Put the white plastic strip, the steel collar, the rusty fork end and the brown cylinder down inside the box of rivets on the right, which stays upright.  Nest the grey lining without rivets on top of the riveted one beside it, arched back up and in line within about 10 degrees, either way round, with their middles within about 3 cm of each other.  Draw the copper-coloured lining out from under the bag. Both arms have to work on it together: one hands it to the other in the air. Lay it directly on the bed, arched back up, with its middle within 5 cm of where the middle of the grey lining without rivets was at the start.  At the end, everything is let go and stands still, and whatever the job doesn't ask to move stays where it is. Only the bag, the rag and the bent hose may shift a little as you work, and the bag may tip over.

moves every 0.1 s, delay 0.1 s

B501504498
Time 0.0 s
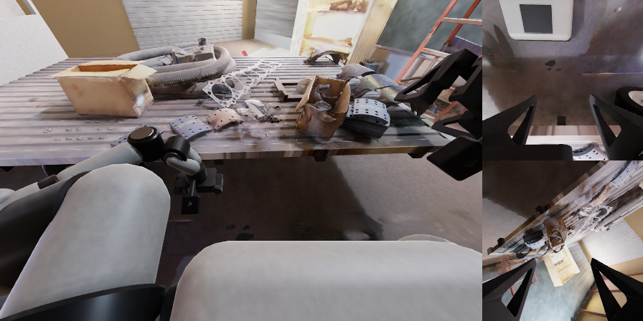C546 R579538317496562579416456531089e613567223 L470616321502600499400502498089e409558262

B503509500
B505514501
B506517501
B507518501
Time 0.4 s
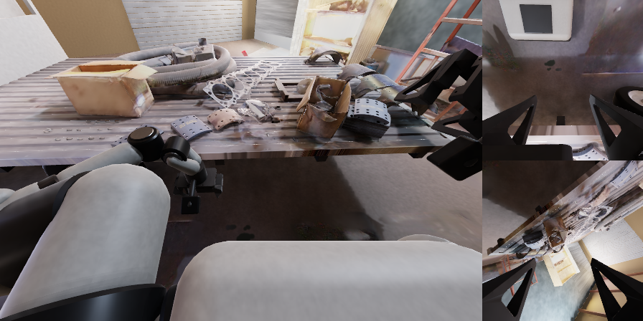C546 R578538318496562579416456531089e612567224 L469616322502600499400502498089e409558262

B507518501
B507518502
B507518502
B508518502
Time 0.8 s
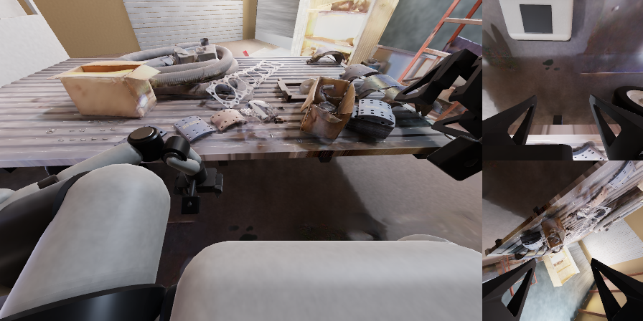C546 R582538315496562579416456530089e617567221 L474616318502600499400502497089e414558259

B508518502
B508518501
B507518501
B507517501
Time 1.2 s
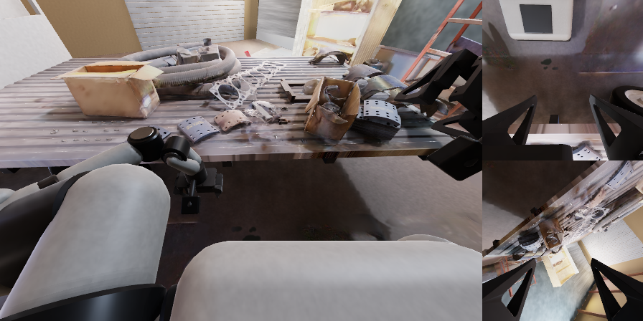C545 R578536319496562579415456530089e614565225 L470615322502600499400502497089e410556261

B507517502
B507517502
B507518502
B507518501
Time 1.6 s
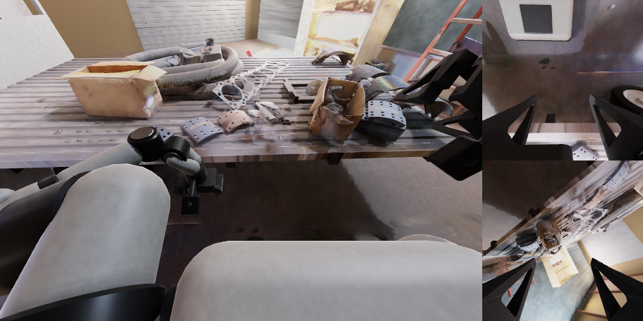C546 R577537317496562579415456530089e612566223 L469615320502600499400502497089e409557260

B507518501
B508518501
B508518502
B508518502
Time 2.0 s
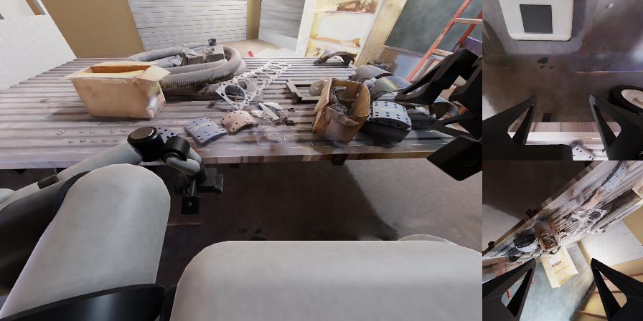C546 R579538319496562579416456530089e614567225 L471617323502600499400502497089e411559263

B507518502
B507518502
B507518501
B507518501
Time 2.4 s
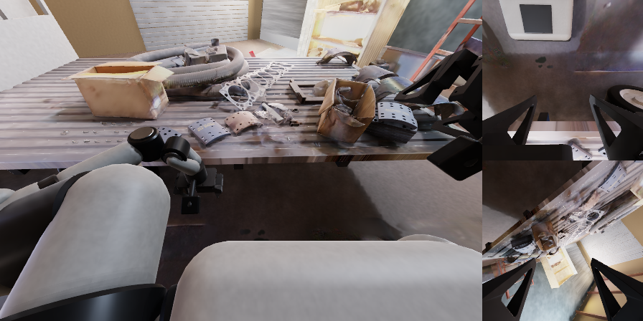C546 R578536317496562579416456530089e614565223 L470614320502600499400502497089e410556260

B507518502
B507518502
B507518501
B508518501
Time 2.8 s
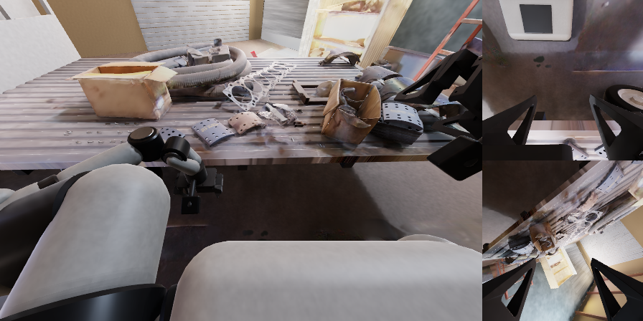C546 R577537318496562579416456531089e611566224 L468615322502600499400502497089e408557262

B508518501
B508518502
B507518502
B507517502
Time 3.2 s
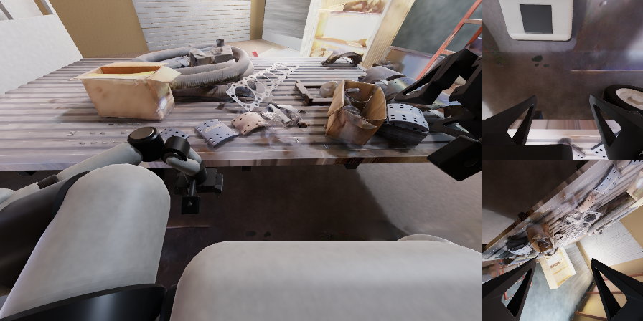C546 R577535318496562579416456530089e611564223 L468614321502600499400502497089e408556261

B507517502
B507517501
B507518501
B507518501
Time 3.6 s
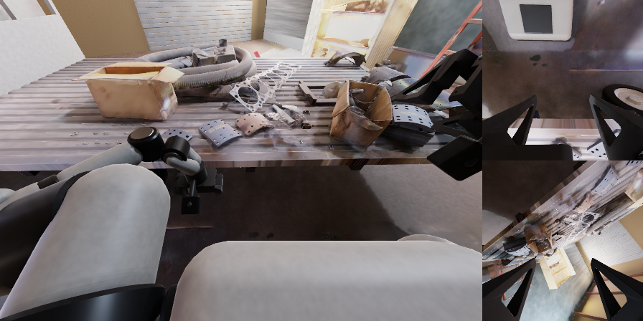C546 R580534319496562579416456530089e615563225 L471613322502600499400502497089e411555262

B507518502
B508518502
B508518502
B508518502
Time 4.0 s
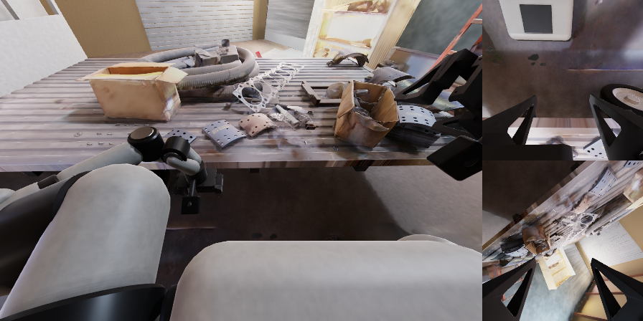C546 R581538317495562579415456529089e616567224 L472617319502600499400502496089e413559258

B507518501
B507518501
B507518501
B507518502
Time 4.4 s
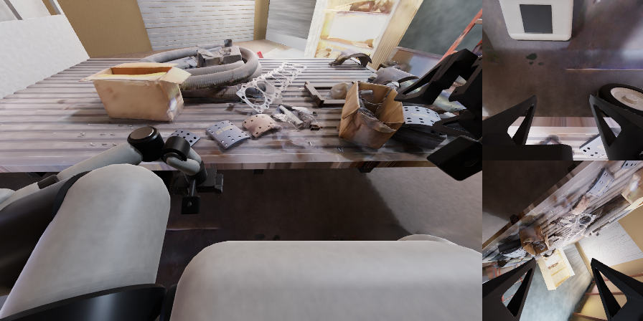C546 R578537317496562579416456531089e613566223 L470616320502600499400502498089e410558260

B507518502
B507518502
B507517502
B508517501
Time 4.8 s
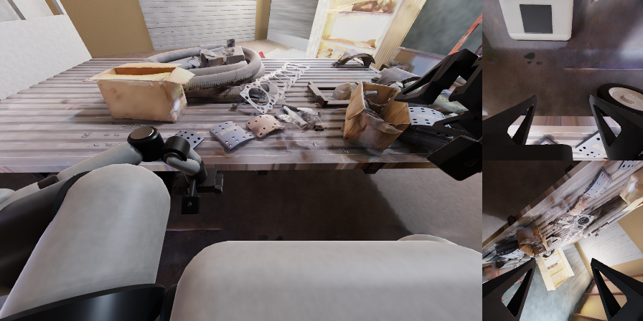C546 R578537319495562579415456530089e614566225 L470616321502600499400502497089e410558261

B508517501
B508518502
B507518502
B507518502
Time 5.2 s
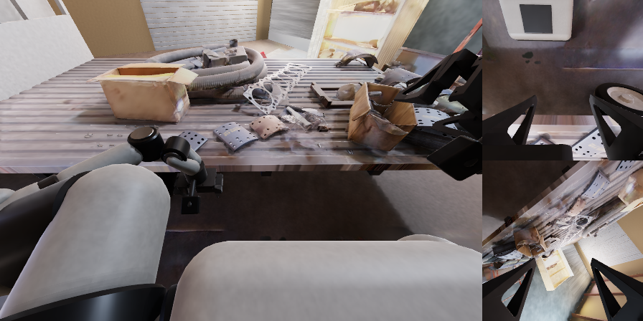C546 R581534317496562579416456531089e615562223 L472612321502600499400502497089e412554261

B507518501
B507518501
B507518501
B507518502
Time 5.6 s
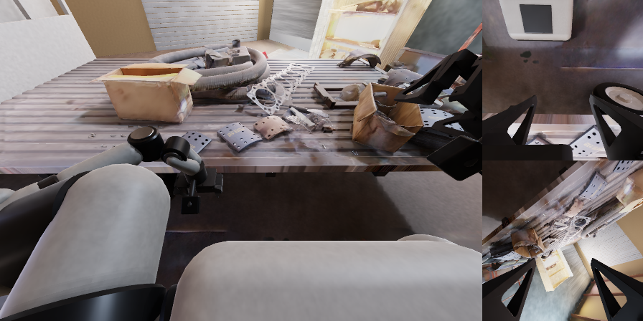C546 R577536318495562579415456529089e614565225 L469615320502600499400502496089e410557259

B508518502
B508518502
B508518501
B507518501
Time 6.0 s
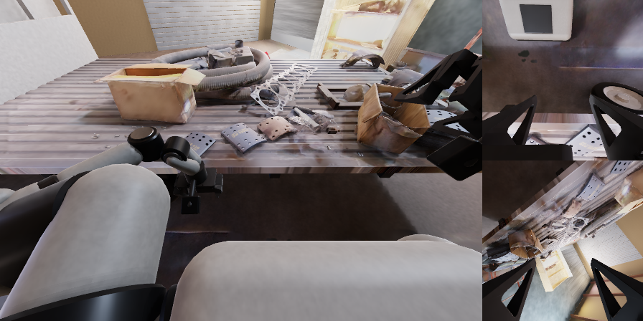C545 R574538317496562579416456530089e609567223 L466616321502600499400502497089e406558261

B507518502
B505513501
B504508501
hold
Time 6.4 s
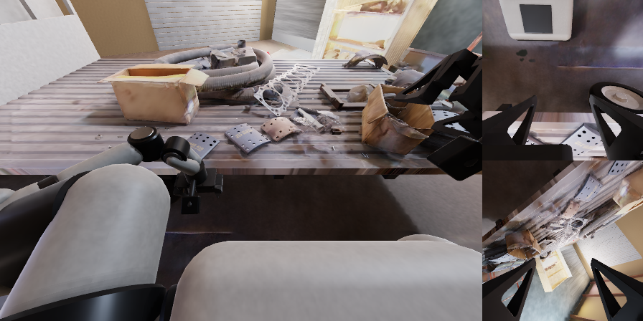C545 R578536320494562579415456528089e615565227 L469615321502600499400502495089e411557259

hold
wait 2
L497498503501498498500
L493497506503496495500
L487497508504493492500e490471490
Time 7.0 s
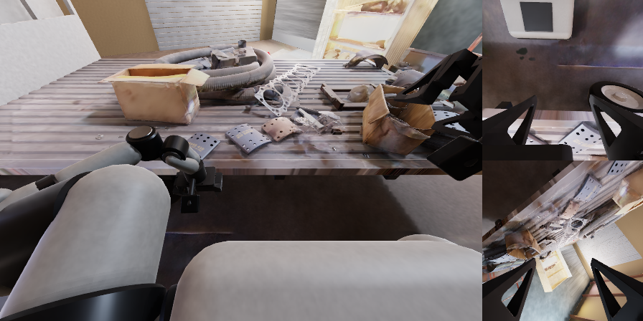C545 R578536320494562579415456528089e615565227 L468613323505600503400505492089e410552258

L486499507504492491500e489460489
L478498511507489489500
L473498514508487485500
L464494519511485484500e516404504
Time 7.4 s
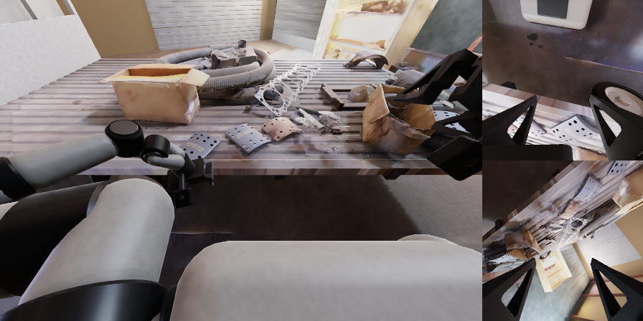C545 R578536320494562579415456528089e615565227 L465613327524596512406526479089e409534256

L457487526513483484500e515439498
L459482531514483485500
L470485527513485483500
L471490523511485483500
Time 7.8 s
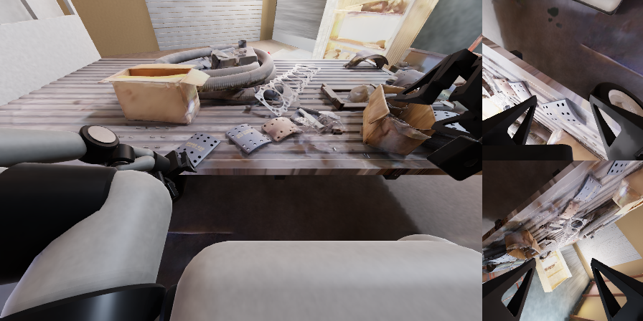C545 R578536320494562579415456528089e615565227 L450608337541584537422553465089e412515256

L469490523511485483500
L470489524512485483500
L472489524512484482500
L473491524511484481500
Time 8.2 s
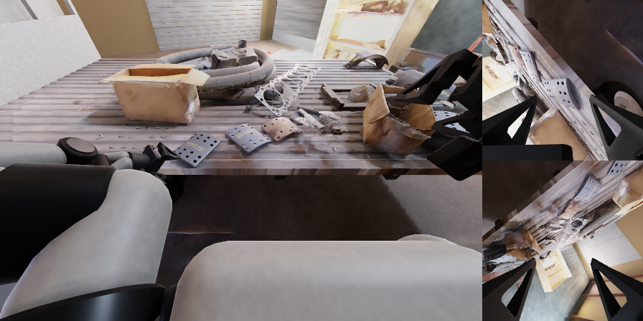C545 R578536320494562579415456528089e615565227 L438603346548565559445575462089e411518255

L473494523511484481500
L476501523510485482488
L480506523509487484488
L489516525507490487485
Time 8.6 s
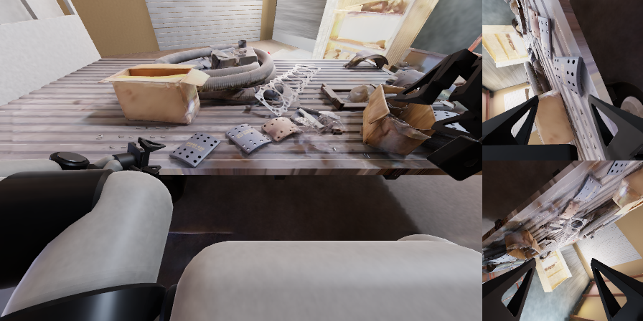C545 R578536320494562579415456528089e615565227 L427603356546544577472590465076e409530255

L495521527506492489492
L503527520503495493490
L507530513500498496495
L507520508499500498494
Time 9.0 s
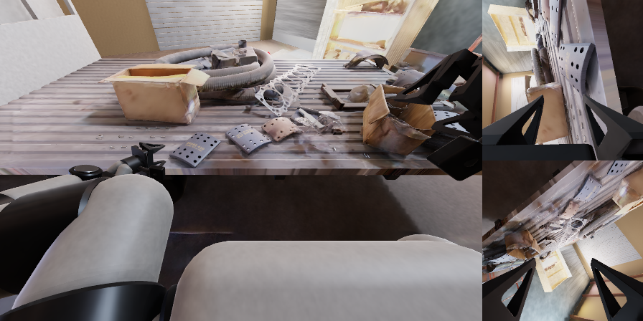C545 R578536320494562579415456528089e615565227 L426611365544534583484594470063e409548255

L503511506
L501504503
L499501502
hold
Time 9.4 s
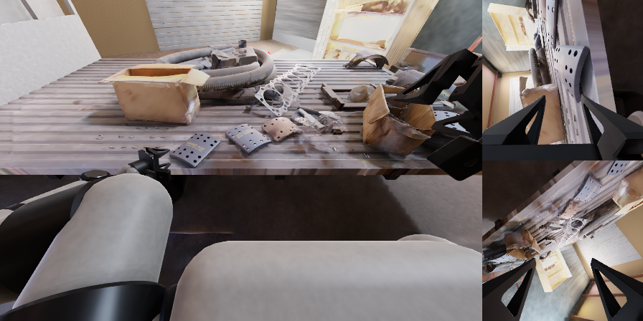C545 R578536320494562579415456528089e615565227 L427614366544534583486594469060e410555255

hold
hold
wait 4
L501501501
L502503502
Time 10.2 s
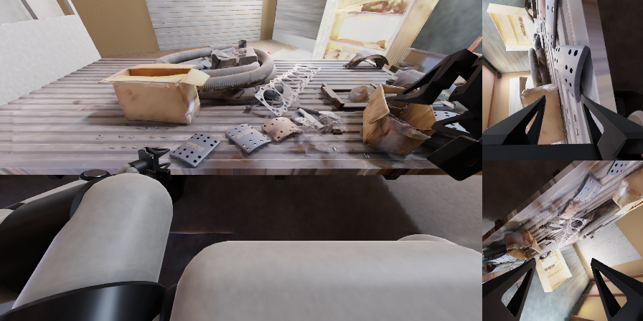C545 R578536320494562579415456528089e615565227 L427614366544534583485594469060e410556255

L503504505
L503505507501500499500e505522497
L503504508e507526496
L504509505501499499500
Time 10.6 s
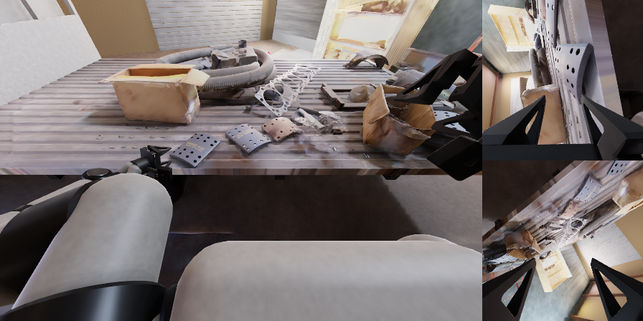C545 R578536320494562579415456528089e615565227 L427612371544532584484595473060e412561255

L506516501
L505512503500500498500
L504508505e510521501
L505505507e510522501
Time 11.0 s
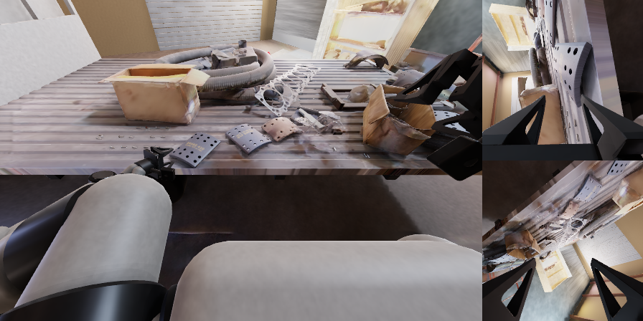C545 R578536320494562579415456528089e615565227 L428618371544532584485595471060e414568256

L505505507
L504510505500500499500
L504509505
L505503508502500499500e511515505
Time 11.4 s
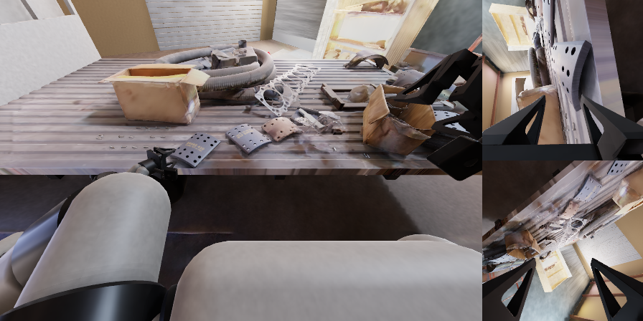C545 R578536320494562579415456528089e616565227 L429621374544532584485595472060e418574257

L506502508e512516505
L505505507501500498500
L505507506
L506502508
